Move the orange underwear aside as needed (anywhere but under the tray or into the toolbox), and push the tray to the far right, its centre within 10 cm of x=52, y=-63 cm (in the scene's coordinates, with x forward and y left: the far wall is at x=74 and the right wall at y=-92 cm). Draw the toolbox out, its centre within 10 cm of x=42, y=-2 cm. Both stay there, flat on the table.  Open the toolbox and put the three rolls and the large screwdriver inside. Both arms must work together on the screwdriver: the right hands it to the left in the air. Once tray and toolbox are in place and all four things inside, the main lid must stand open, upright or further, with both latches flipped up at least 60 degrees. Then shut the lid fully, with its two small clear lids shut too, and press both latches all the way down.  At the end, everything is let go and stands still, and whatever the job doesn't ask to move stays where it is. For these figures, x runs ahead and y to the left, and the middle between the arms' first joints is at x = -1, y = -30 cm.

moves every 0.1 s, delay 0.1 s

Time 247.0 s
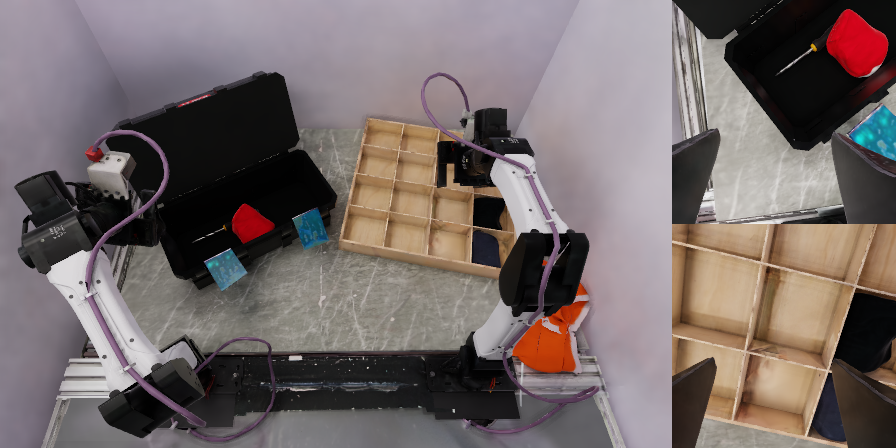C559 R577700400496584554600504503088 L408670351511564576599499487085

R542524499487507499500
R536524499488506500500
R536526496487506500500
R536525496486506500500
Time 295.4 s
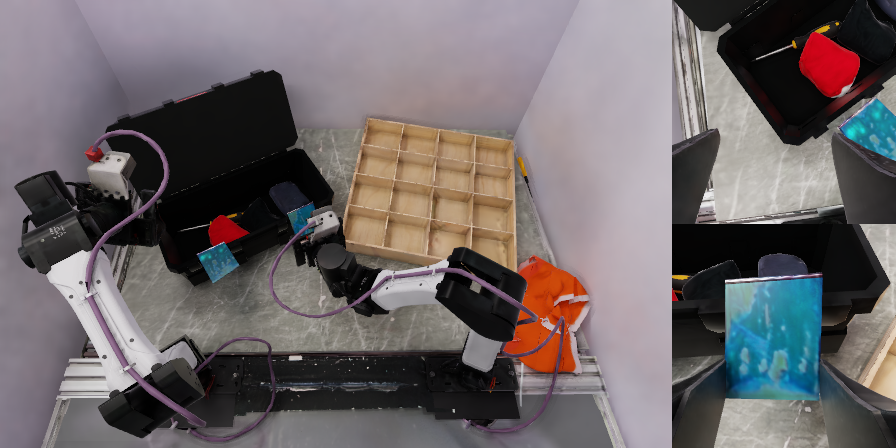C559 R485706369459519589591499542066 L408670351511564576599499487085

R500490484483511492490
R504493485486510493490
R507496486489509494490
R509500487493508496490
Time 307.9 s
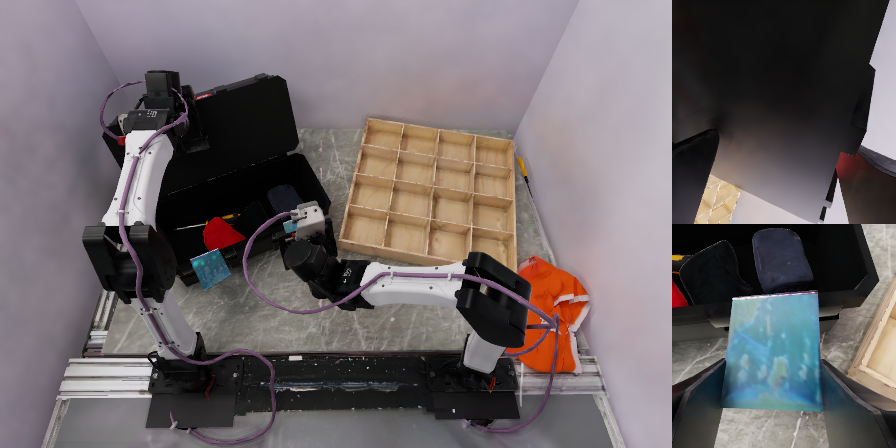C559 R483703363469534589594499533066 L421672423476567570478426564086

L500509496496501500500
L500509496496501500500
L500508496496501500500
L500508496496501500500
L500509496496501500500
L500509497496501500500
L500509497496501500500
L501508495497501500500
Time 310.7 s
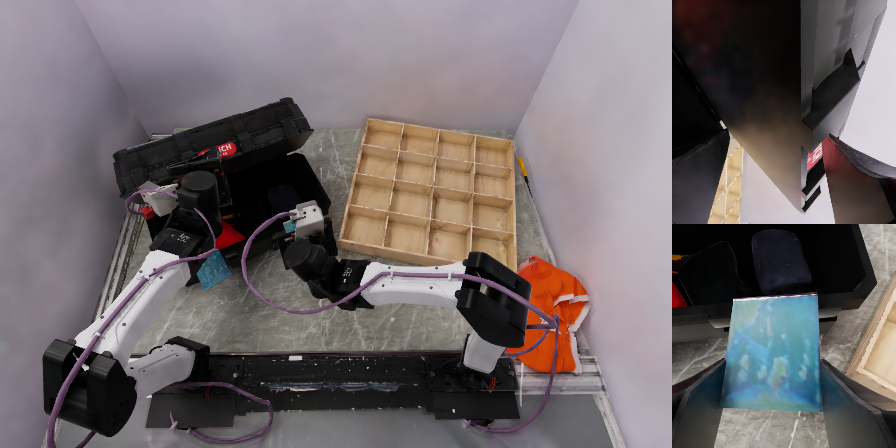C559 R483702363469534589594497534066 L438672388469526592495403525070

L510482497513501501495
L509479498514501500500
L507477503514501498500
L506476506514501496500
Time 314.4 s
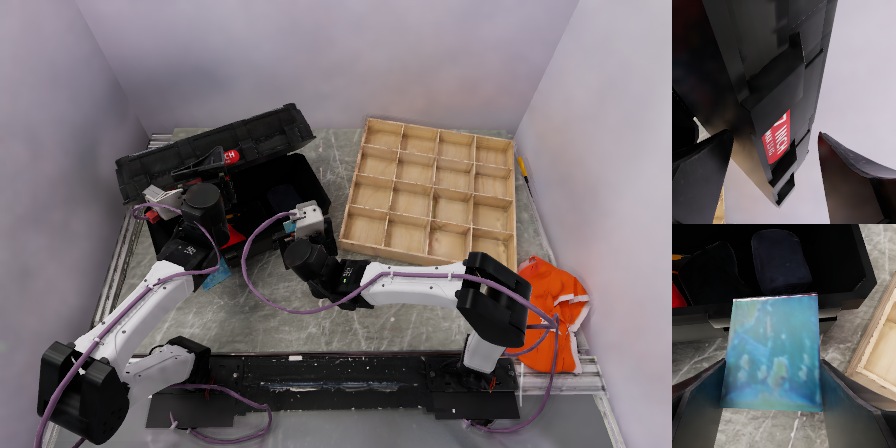C559 R483702363469534589594497534066 L441667386469512594496401512065

L506513488
L507518484501501501500
L507524484501500502500
L506525484502500502500
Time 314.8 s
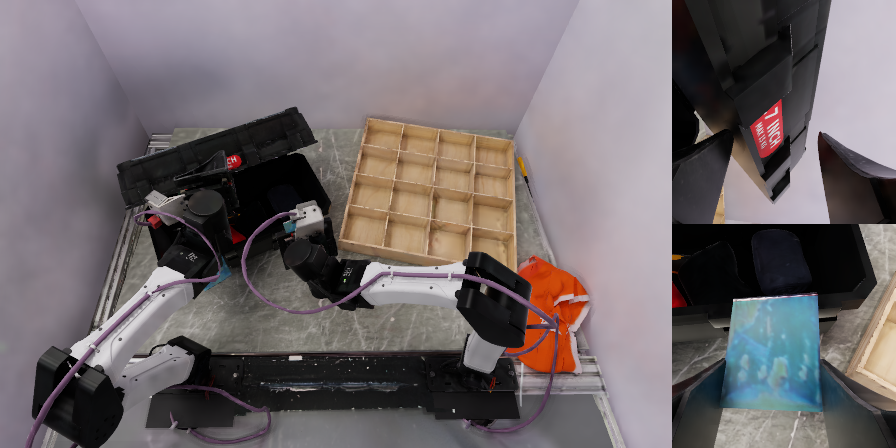C559 R483702363469534589594497534066 L443667383470511595496401510065

L505523485
L505522486502499502500
L504521486502499502500
L504520486503499502500
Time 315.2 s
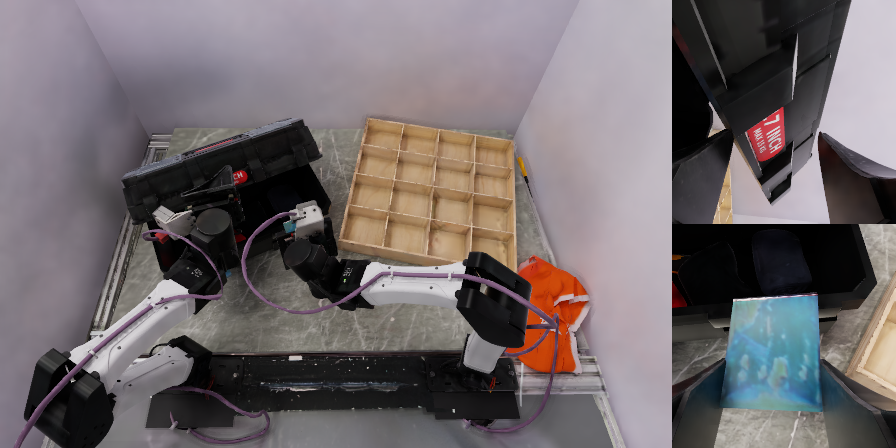C559 R483702363469534589594497534066 L446673378470510595497400509065

L504520486503499501500
L503519487503499501500
L503517488503499501500
L502516488504499500505
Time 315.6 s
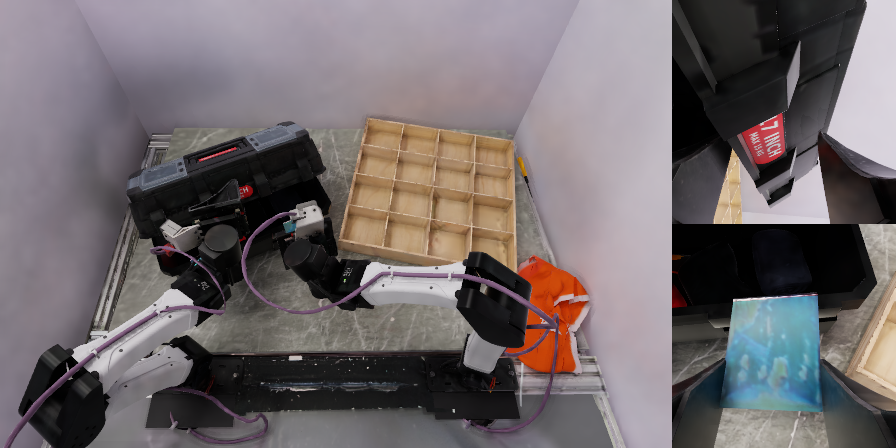C559 R483702363469534589594497534066 L448679374470509595499400509065

L502516488504499500505
L502516489504499500506
L501515489504499500500
L501515491504499499500
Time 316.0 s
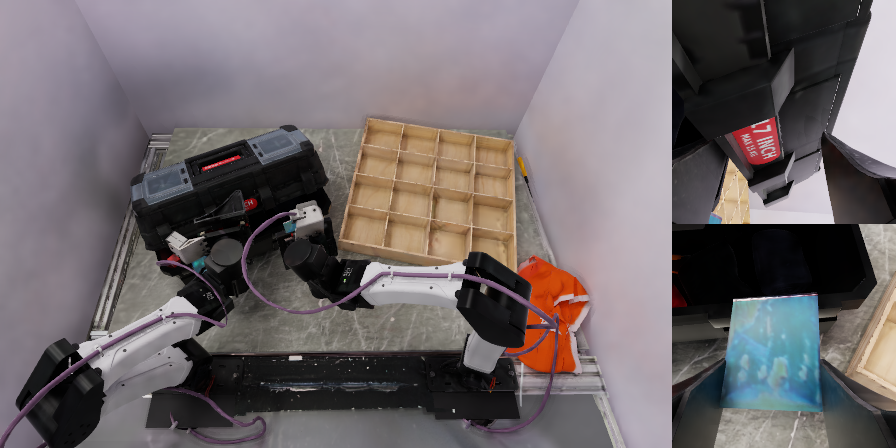C559 R483702363469534589594497534066 L450684371470507595500400508070

L501516491504499499500
L501516492503499499500
L501515491503499499500
L501514491503500499506
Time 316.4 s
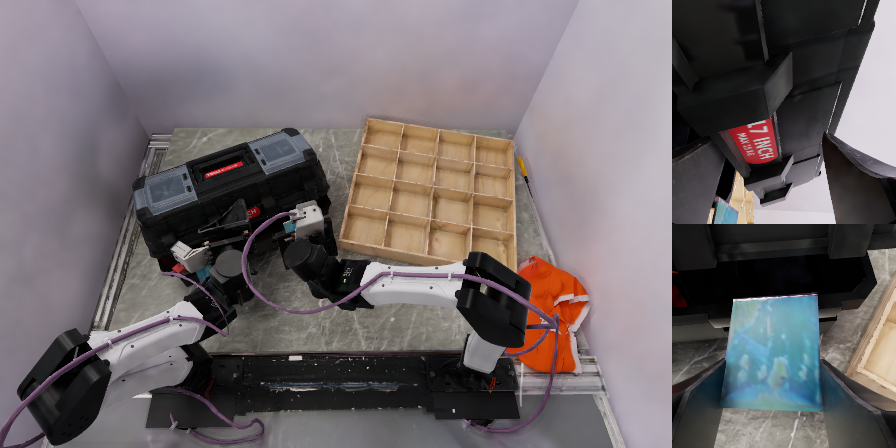C559 R483702363469534589594497534066 L450689369469506595500400507071

L501515491503500499505
L502515490502500499505
L503513488
L505508485
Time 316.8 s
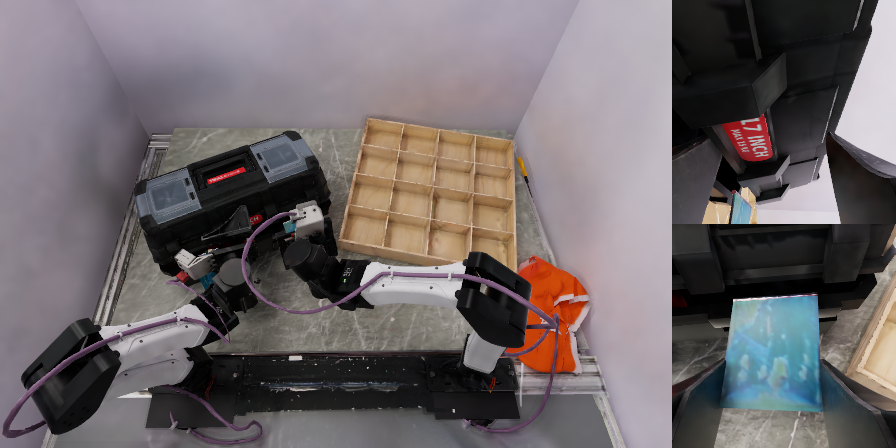C559 R483702363469534589594497534066 L451693367469505595501400506077

L506505483501501498500
L507503480
L506502479499500498500
L502507484
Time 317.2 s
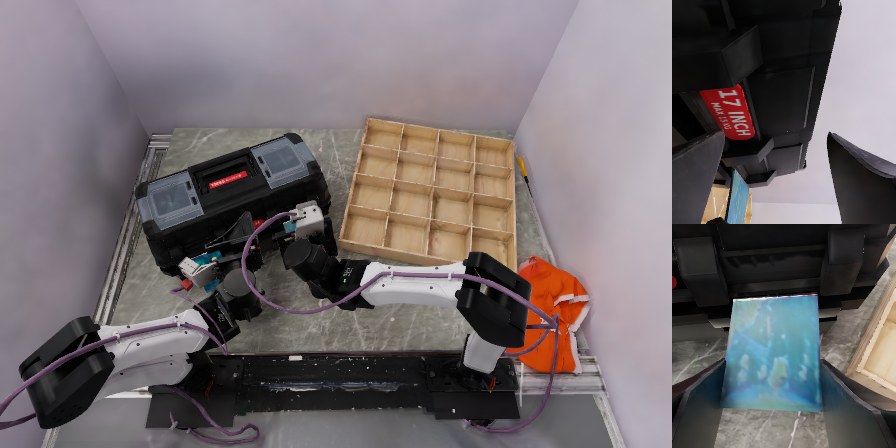C559 R483702363469534589594497534066 L455691362470503595497400502078

L500513487492499510500
L501514489490499516500
L503513488489500519500
L502514491490500517500
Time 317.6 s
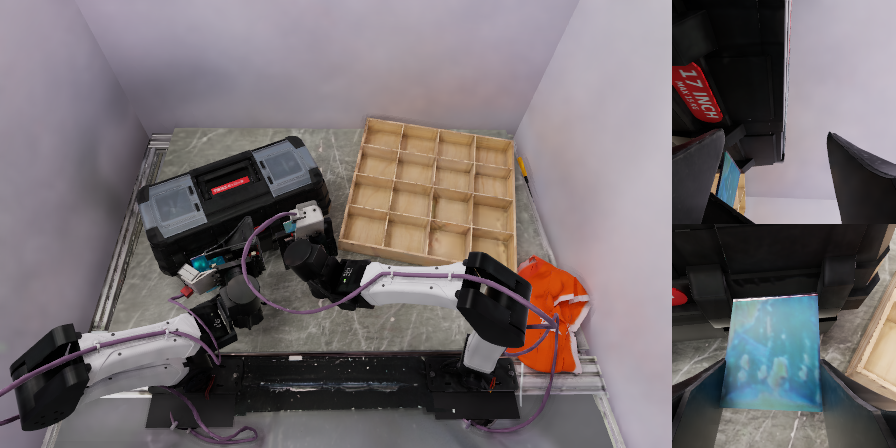C559 R483702363469534589594497534066 L456688358470504595497400504078

L499518493490500518500
L498519493490500518500
L500516491490501518500
L501513490490501518500
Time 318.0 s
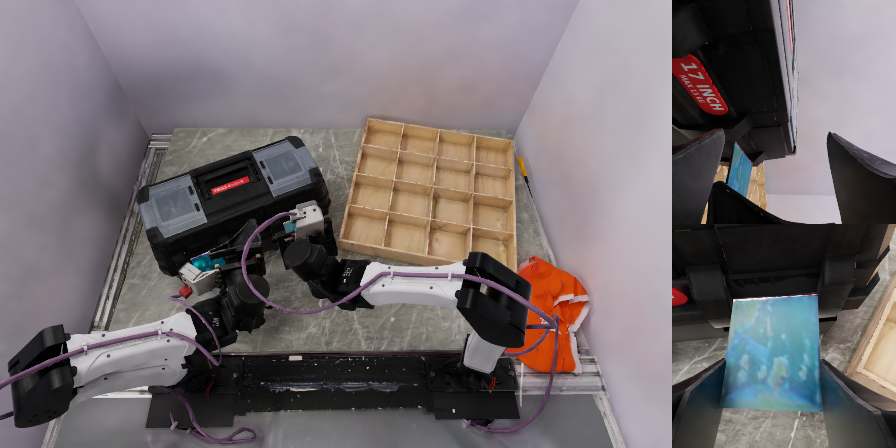C559 R483702363469534589594497534066 L458688355471507595507401509078

L500514491491500517500
L496517493493499515500
L494520495494499513500
L493520497495499511500
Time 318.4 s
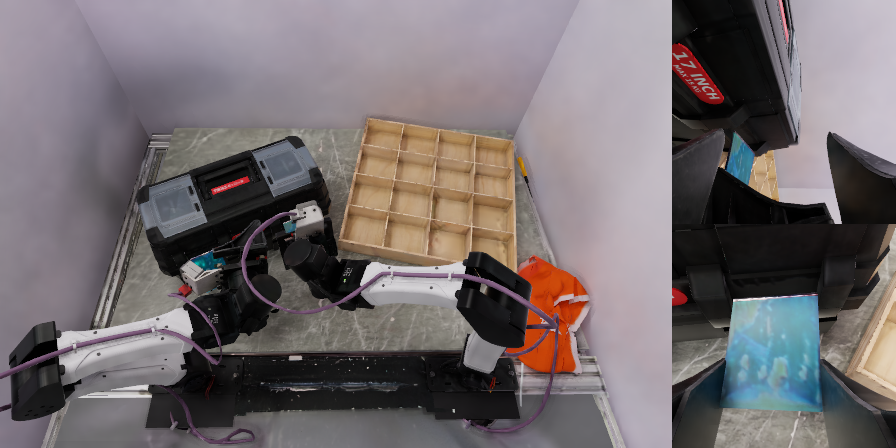C559 R483702363469534589594497534066 L459686353472509595513402513078

L494517498496499510500
L495515498496499509500
L496515498497499508500
L496513499497499507500
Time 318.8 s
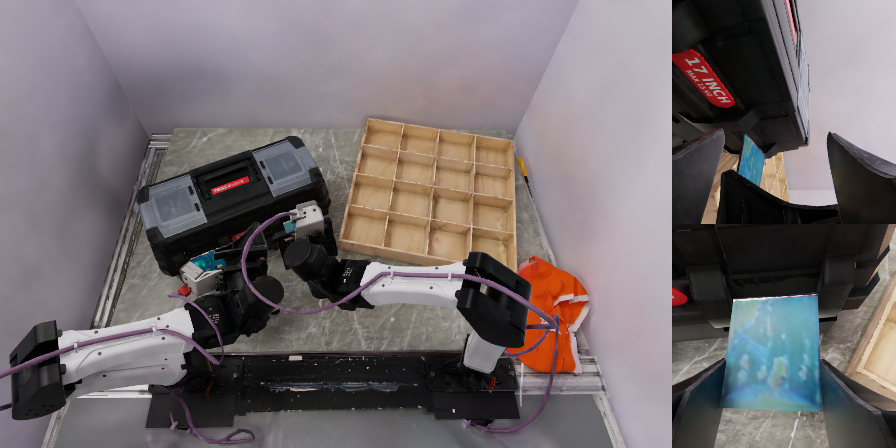C559 R483702363469534589594497534066 L459688353471509595517403515078

L497509499498500505500
L497506499499500503500
L498505499
L498504499
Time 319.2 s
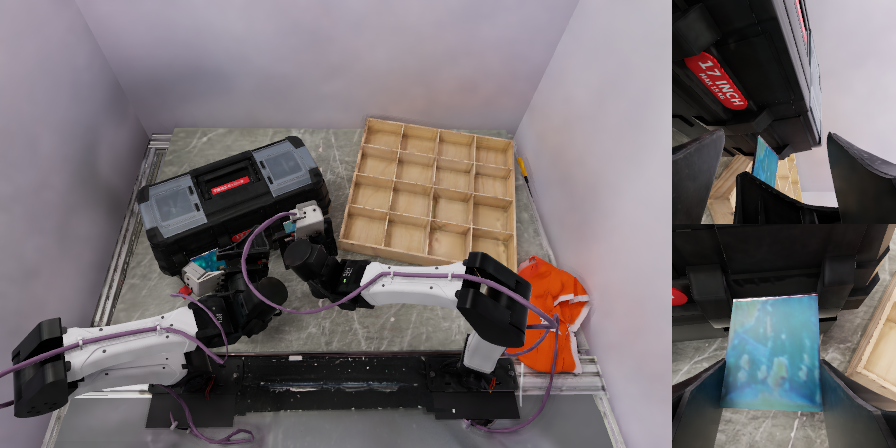C559 R483702363469534589594497534066 L458691353470510595521404517078

L499502500
hold
hold
hold
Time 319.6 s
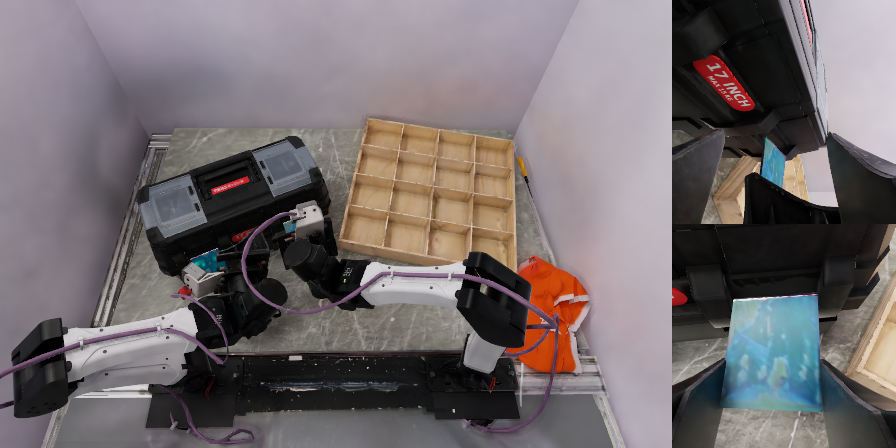C559 R483702363469534589594497534066 L458692353470510595524404518078

L500498500
L500498500
hold
hold
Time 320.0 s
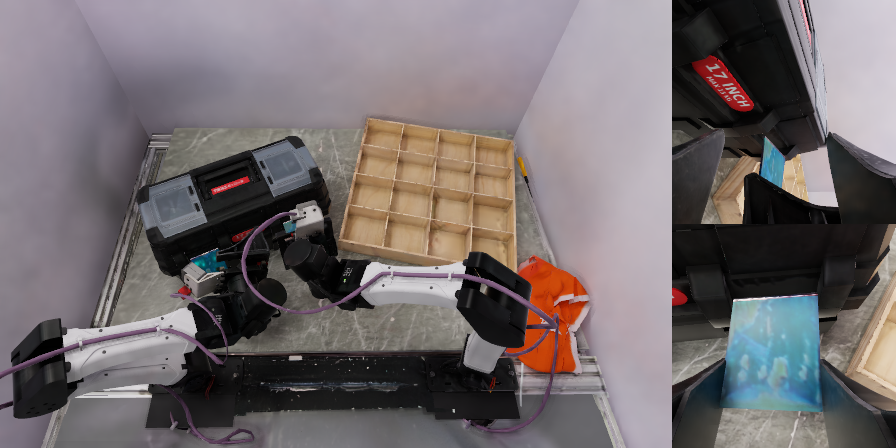C559 R483702363469534589594497534066 L458692353470510595524404517078

hold
hold
R500501500500500501521 L499500499498501502500
R500500500500500501521 L498501497496502505500
R500490498497500499519 L495502493492505511485
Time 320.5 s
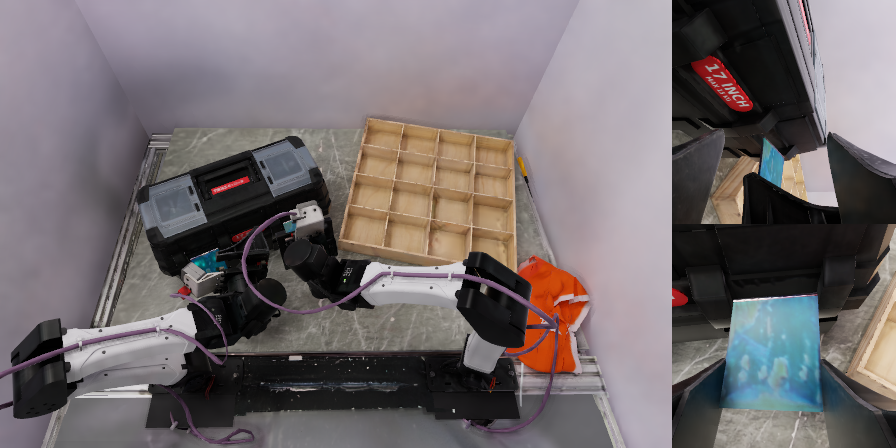C559 R482702363469533589594499533075 L458692353470510595524404517078

R504483495495500494500 L493503490488507516485
R505475494491499490500 L493503488484510519477
R505469493489498489500 L494504487482511522487
R507485494486495486491 L494508485480512525480
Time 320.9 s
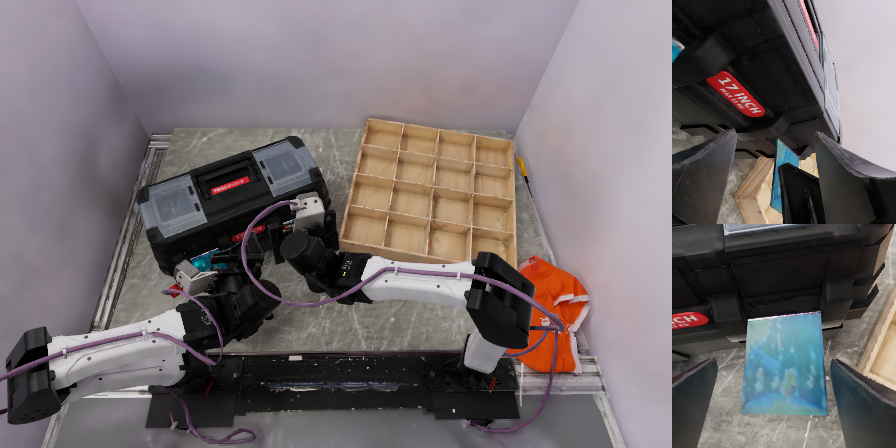C559 R480693363469534589595505531085 L454692350472513595534409523056

R509505493484492483491 L493511484479513527488
R512522494483490481468 L492510483478513527479
R511527495482489481474 L491510483478513527487
R507526495483488483460 L490510483478513526479
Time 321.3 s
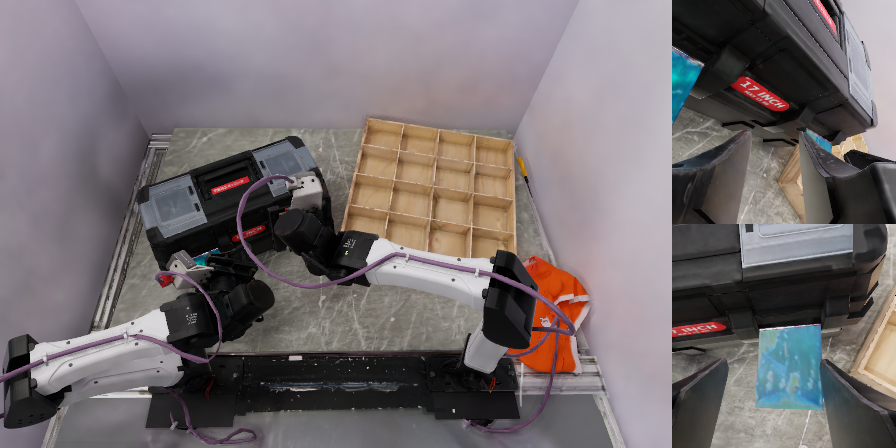C559 R480686364467544584594506534061 L452692347476522595554422532033

R503526495483487484474 L489510482478513526487
R503536493485488485474 L488509482479513526482
R504544491487489485490 L489508481479513525490
R506554489491491486495 L488507481479512525487
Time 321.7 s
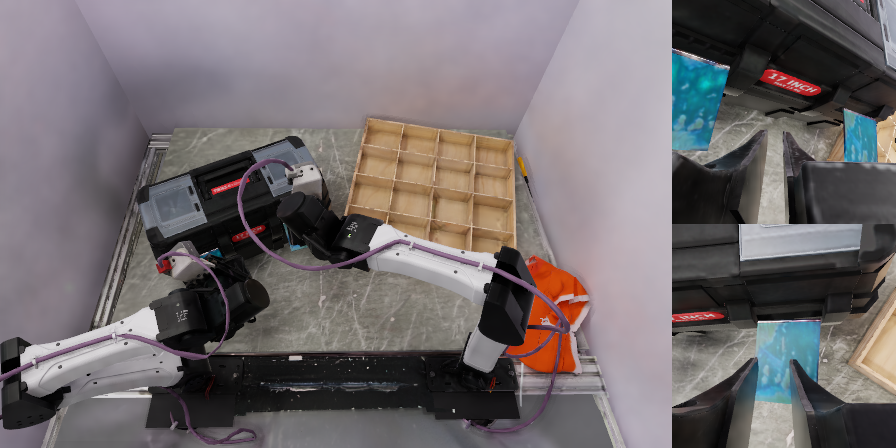C559 R481687364463553576592507539023 L449694343480532592573442536009

R507560490493493487500 L487507481479512525494
R508567495495494488500 L487507481479511525500
R504561500498495490500 L486508481479511525500
R498553510500495493500 L486508482479511524500
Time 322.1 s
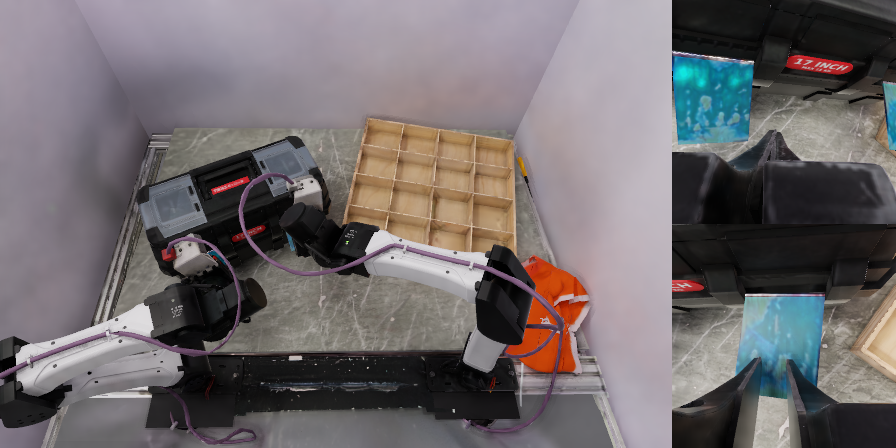C559 R482698362464559572591505541020 L446696339480542588587466536000

R495550517502495494500 L486508483480511523500
R494543520502495494500 L486512488482509520500
R494537520502495493500 L486516493485507516500
R494529517501494492500 L487523500489505511500
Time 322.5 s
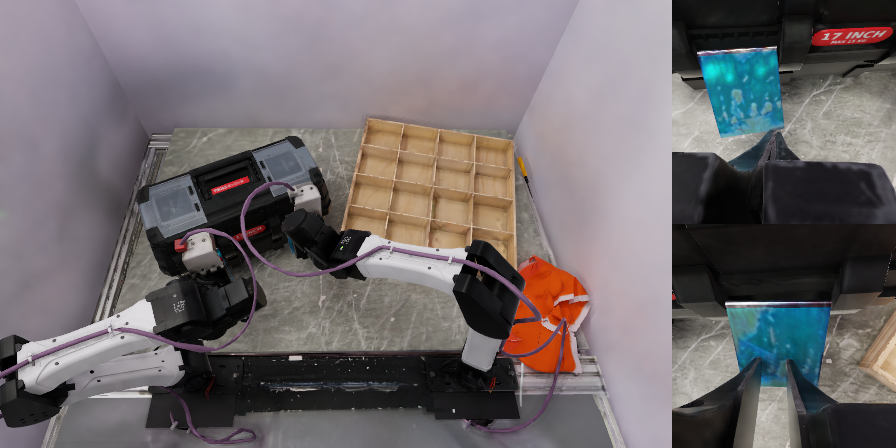C559 R481707368464557574591506541020 L442699336478551583594490532000

R494525515500494492500 L489530506492504506500
R496521512499494492500 L492533512494504503500
R496517509499494492500 L497527516497505499500
R496513506499494493500 L504517516499506498500
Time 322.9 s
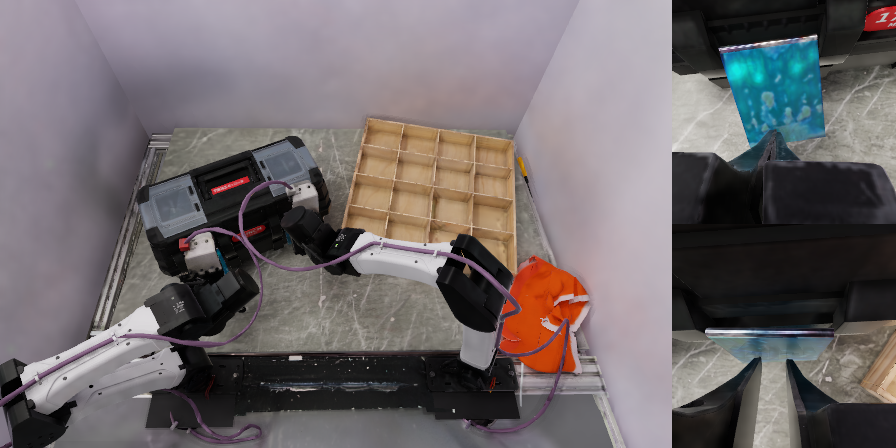C559 R480712372464556574591504541020 L435708337471554579594502534000

R496512504499494493500 L507511517499507497500
R496512504499495494500 L508507517499507497500
R497512504499495494500 L505506517500505496500
R497512503499495494500 L507504513500505497500
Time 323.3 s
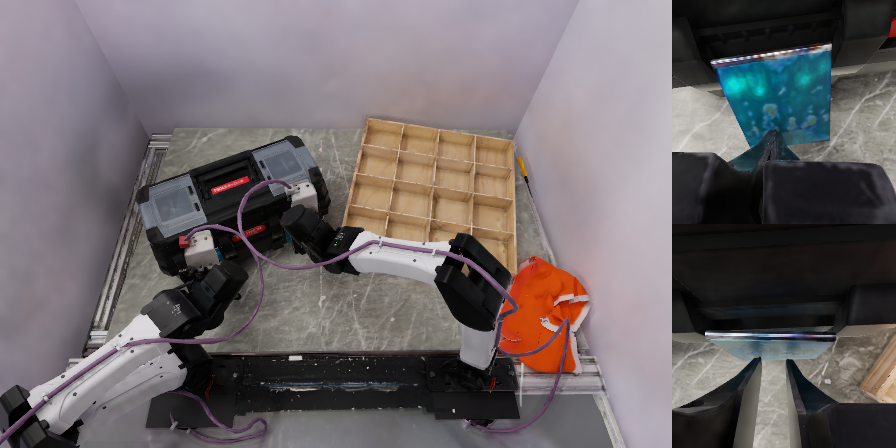C559 R479712372464557574591504541020 L433713340471555578594502533000

R497512503499495494500 L508502512501506497500
R498511503499496495500 L507501512501505496500
R500508502500497496500 L504502512500504496500
R501504501500498497500 L504501512500503496500
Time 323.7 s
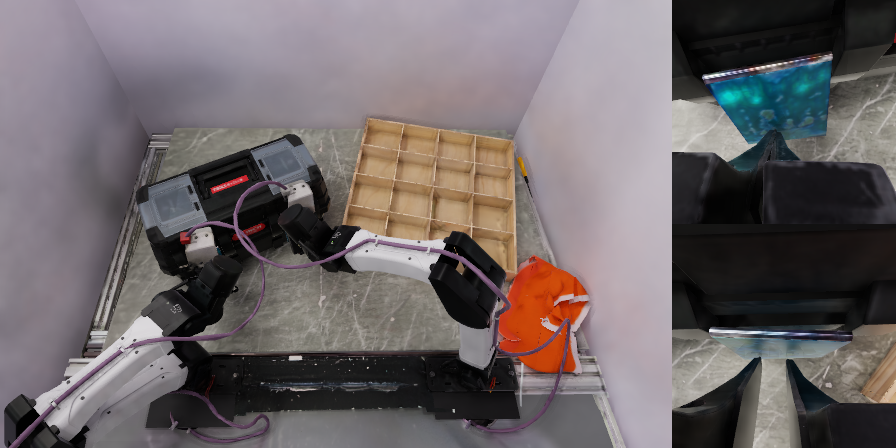C559 R478714373463559572590501545020 L432714343472555579595503531000

L506500512501504496500
L506500511501504497500
L506501509501504497500
L507500507501504497500
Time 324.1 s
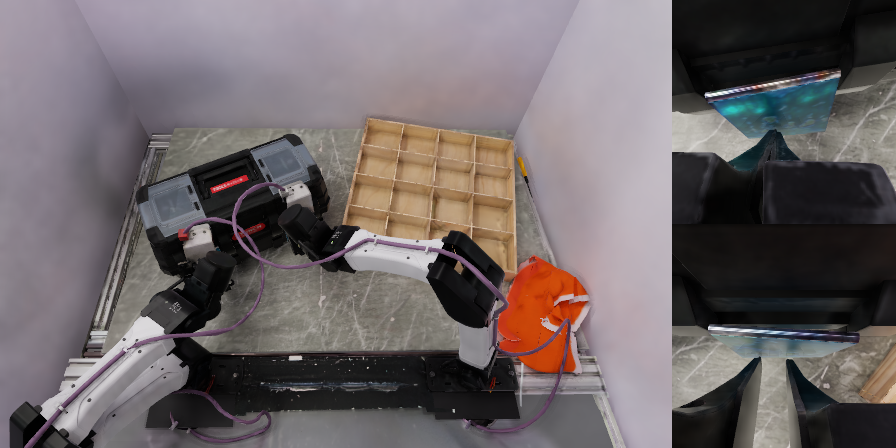C559 R478715373463559571589499546020 L431714345473555579595502531000

L508499506501504497500
L508499505501503496500
L507498505501502496500
L507499505500502496500
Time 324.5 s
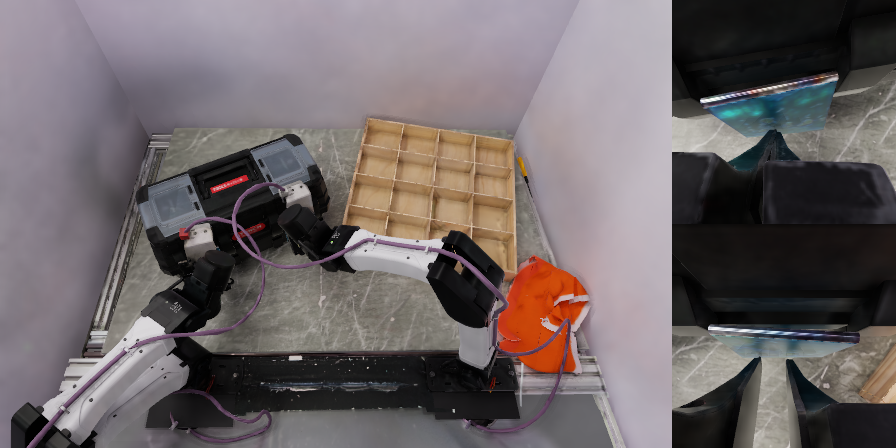C559 R478715373463560571589499546020 L431715346474555579595503530000

L506499504500502497500
L504499503
L503498502
L501497501
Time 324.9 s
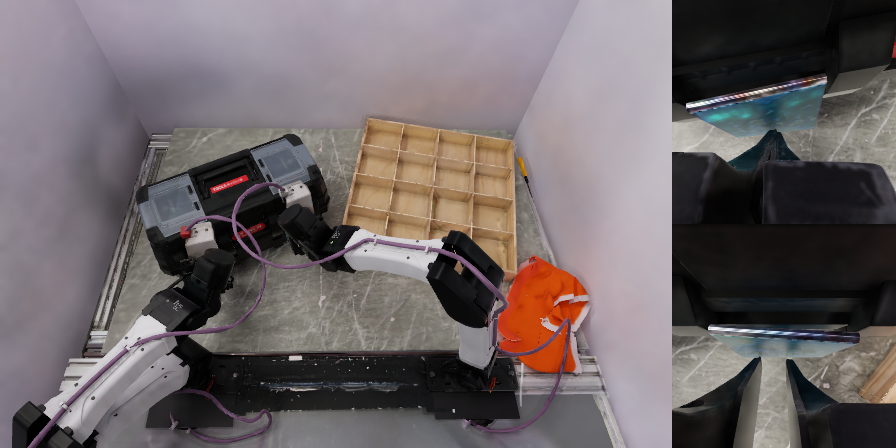C559 R478715373463560571589499546020 L432715346476556579596500528000

L500498501
L500498500
L499498500
L499498500
L499498500
L499498500
L499498500
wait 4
R503493497 L502492496
R505487494 L505486493
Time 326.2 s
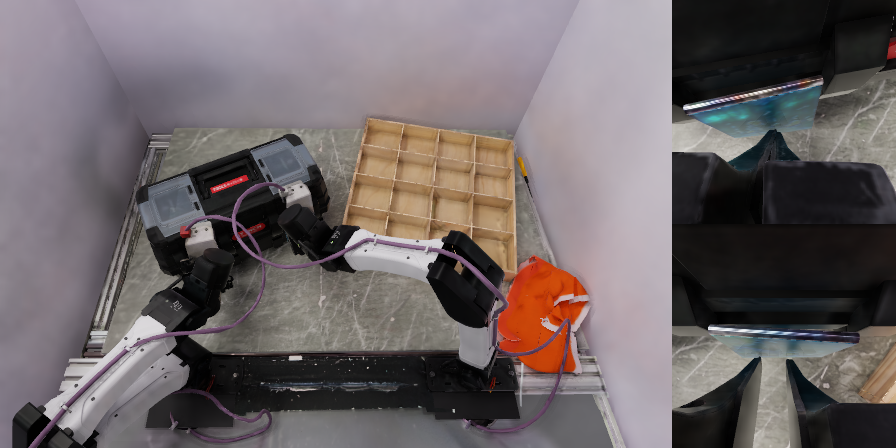C559 R478715373463560571589499546020 L433715347477556580596500528000

R510472485500499500537 L510472484500498500540
R514457475500498501537 L514462476500497500540
R514452472500497502540 L509467474499495501540
R512456473500497502525 L500478476498493503540
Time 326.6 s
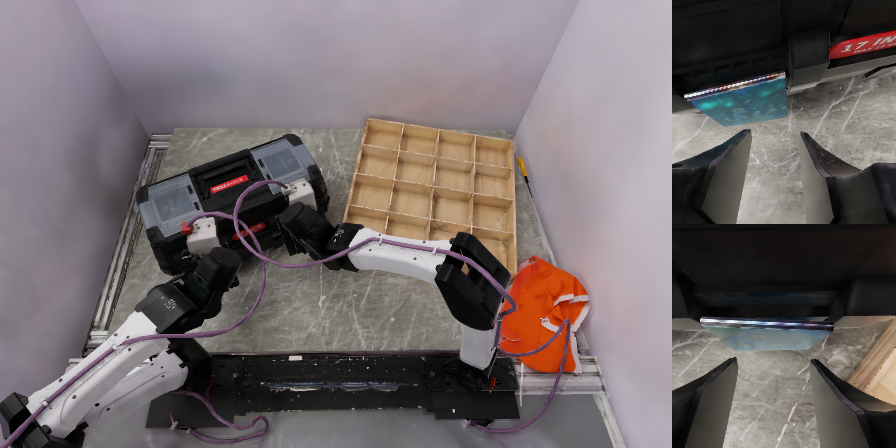C559 R481710372465559573590498544058 L439704344483555582597496523039

R505476476498497501519 L488495482497491505538
R501496478496496498507 L484502487497492506524
R500506480496496497500 L487503492498494504500
R499505482496496498500 L490502495499496504500
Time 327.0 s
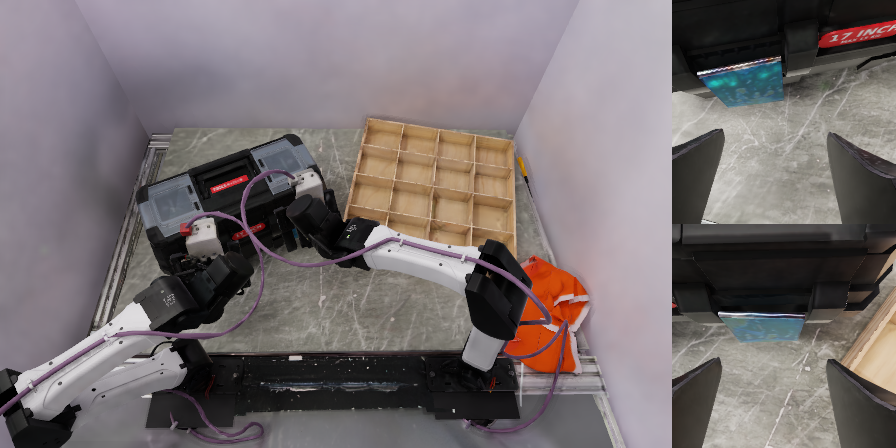C559 R484700370464556575590499544080 L440700340479556580596497527078

R498504483497496499500 L493500497500497503500
R497503483497496499500 L494500498501497503500
R497502485497496499500 L496500499501498502500
R499501489498497500500 L498500499
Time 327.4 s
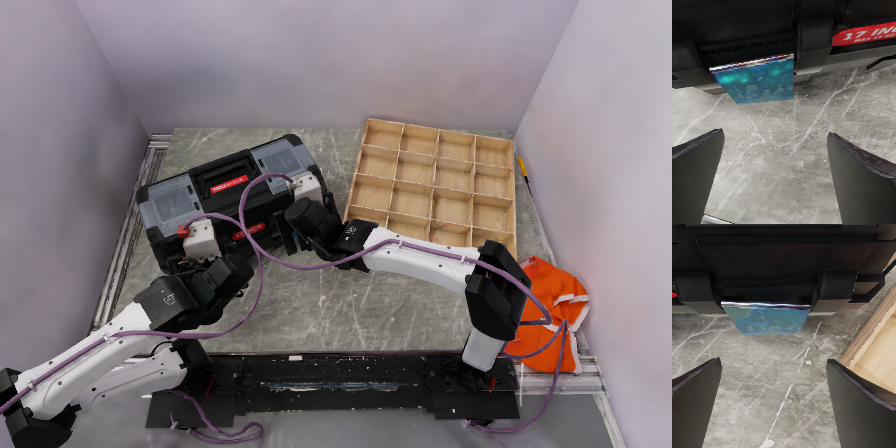C559 R483701368464558573589498545080 L438700339476556579595498530078

R501500494
R501499497
R501502498
R501506499
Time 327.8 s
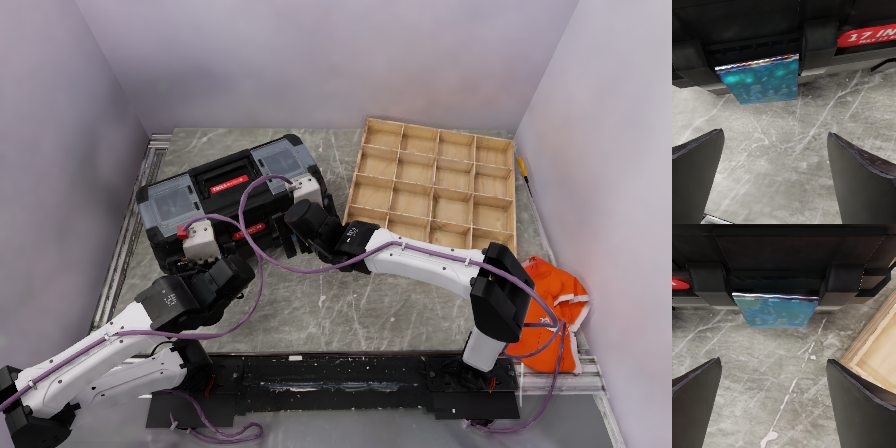C559 R483699366462558572589499546080 L438700339475555579595499531078

R501508500
R500505500
R500503501
R499502502
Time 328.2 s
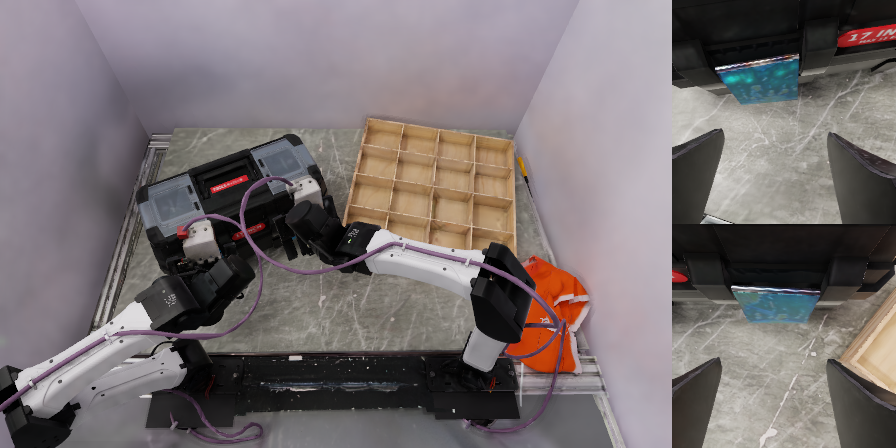C559 R484700365462559571588499547080 L438700339475555579595499531078

R499502502
R499501502
R499502502
R499502502
R499502502
R500502501
R500502501
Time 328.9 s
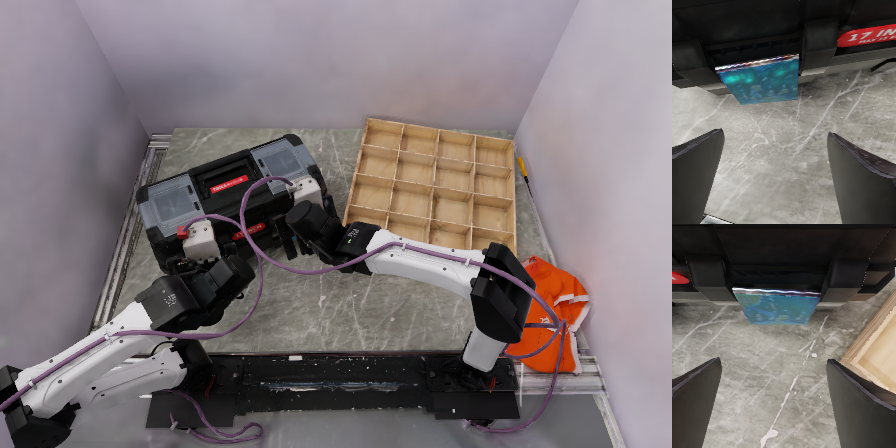C559 R483700365462558572588500547080 L438700339475555579595499531078

R500503501
R501503501
R501502501
hold
hold
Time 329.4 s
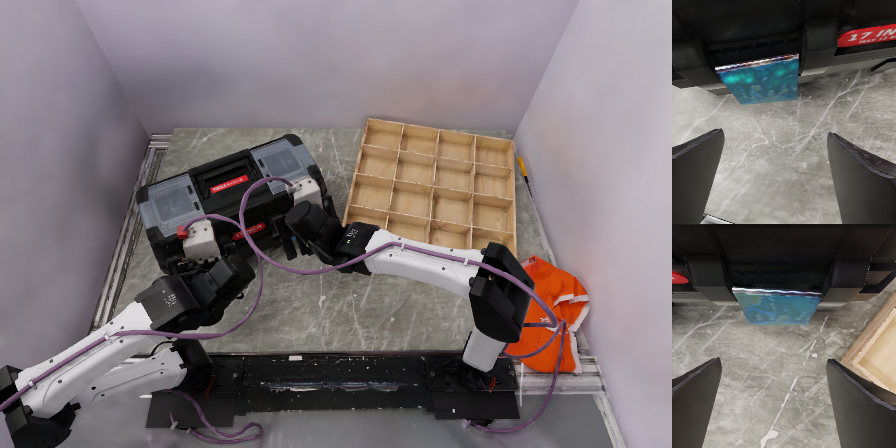C559 R483701366462559572588500547080 L438700339475555579595499531078

hold
hold
hold
hold
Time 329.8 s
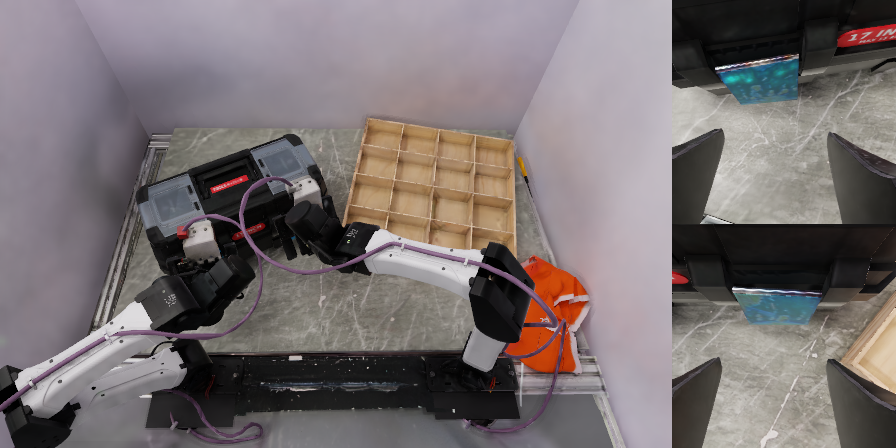C559 R483701366462559572588500547080 L438700339475555579595499531078

done
